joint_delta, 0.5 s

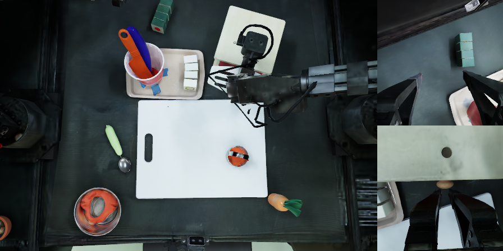R joints -5 13 21 -26 63 116, 108 -115 60, 39 -11 -92, -29 -96 -1, 9. L joints 48 -5 29 3 31 -26, 310 195 138, 41 -34 -84, -37 -91 19, 60. Camera -99 17 713, 14 0 -99, -1 -100 0

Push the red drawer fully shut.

R489500503500497491499 L418609383600583359500
